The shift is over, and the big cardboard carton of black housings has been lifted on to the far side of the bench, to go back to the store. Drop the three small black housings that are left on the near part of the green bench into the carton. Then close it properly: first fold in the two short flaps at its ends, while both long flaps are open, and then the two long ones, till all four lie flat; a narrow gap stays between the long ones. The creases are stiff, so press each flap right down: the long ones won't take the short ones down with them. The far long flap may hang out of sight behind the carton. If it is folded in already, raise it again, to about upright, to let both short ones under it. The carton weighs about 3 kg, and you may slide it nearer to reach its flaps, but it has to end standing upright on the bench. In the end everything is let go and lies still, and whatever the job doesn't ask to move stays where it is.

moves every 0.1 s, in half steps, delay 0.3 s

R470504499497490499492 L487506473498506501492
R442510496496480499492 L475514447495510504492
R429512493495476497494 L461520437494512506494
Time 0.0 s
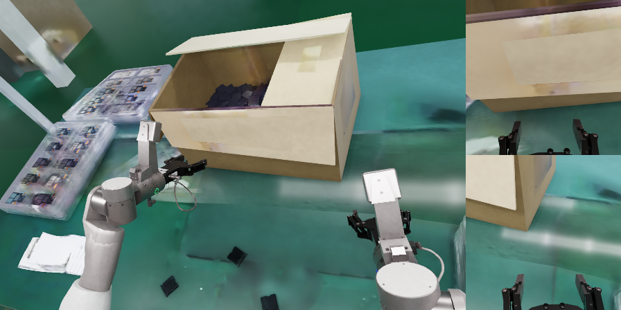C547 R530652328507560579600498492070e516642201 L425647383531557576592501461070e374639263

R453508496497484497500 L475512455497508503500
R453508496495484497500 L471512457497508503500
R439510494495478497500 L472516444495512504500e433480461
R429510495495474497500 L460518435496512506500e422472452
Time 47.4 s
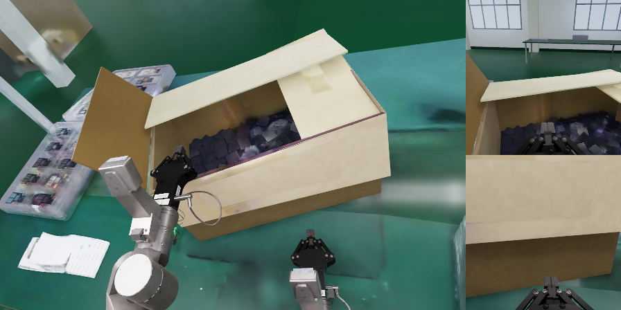C547 R496664328509500600600500491000e537635205 L443602354510504599599498490000e390644241

L517524560476498504500e543478568
L517524560477498501500e533476571
L510526564478496503500
L511528561475496502500
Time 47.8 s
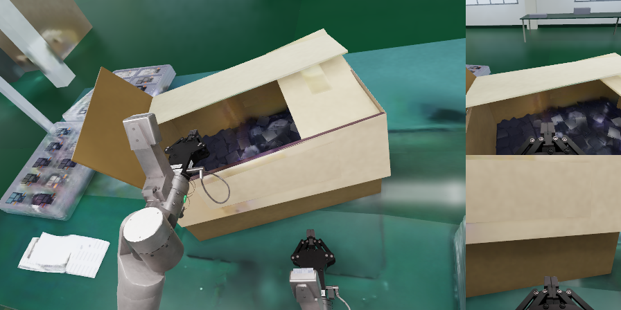C547 R496664328509500600600500491000e537635205 L448605365510521597599500489000e402642254

L512526563481496500500
L509524568487496500500e506470563
L505520555490496501500e491476557
L496514558497496503500
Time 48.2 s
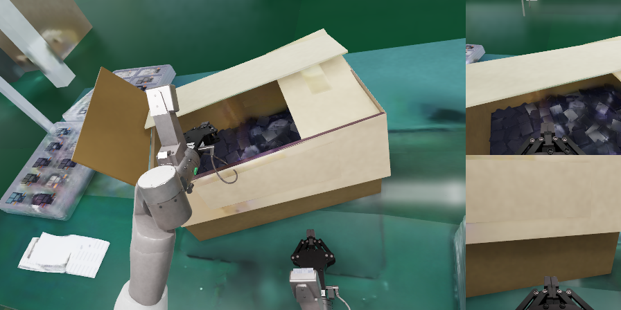C547 R496664328509500600600500491000e537635205 L451612377508537593600500491000e409637266

L500512565501496502500
L498512545
L500494538502496499500e479478540
L499480544506496498500e474472550
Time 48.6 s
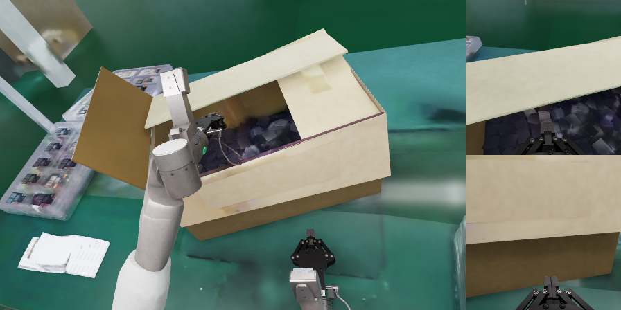C547 R496664328509500600600500491000e537635205 L452616389506542590600500494000e409632276

L494454542511496503500
L497440528511496501500
L498430532515496500500
L496426541516496499500e484460547
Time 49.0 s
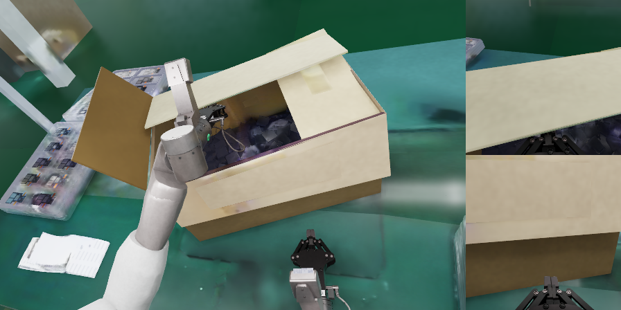C547 R496664328509500600600500491000e537635205 L452615397503540591600500497000e406627284

L493428557519496500500e474450557
L487426569522494503500
L489444571518494503500
L490458568515494501500
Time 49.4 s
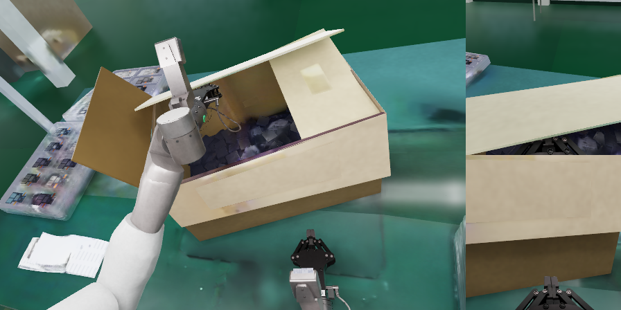C547 R496664328509500600600500491000e537635205 L451601406500530595600499500000e405620292

L491470557513496500500
L490482556511496501500e495456529
L490488556509496503500e497454528
L489490552508494504500
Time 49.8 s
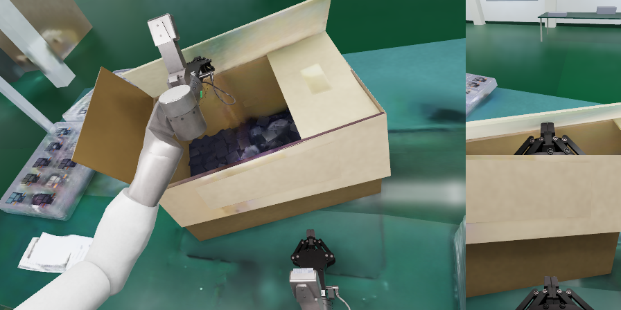C547 R496664328509500600600500491000e537635205 L449593418496520598600499504000e403612299

L493492538507496502500
L500496527
L502500525504500501500
L502500520
